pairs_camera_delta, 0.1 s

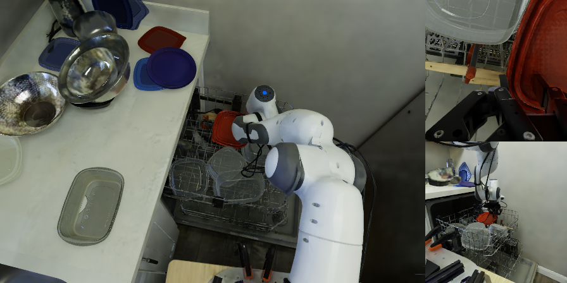R 166 -82 1254, -3 24 97, -100 0 -3, 34. Camera 825, 0 -45 -89

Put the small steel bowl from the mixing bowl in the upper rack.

position x=+3 y=-1 z=-2 rotation rx=-0.3 ry=+0.8 rz=+0.4 grip=+1
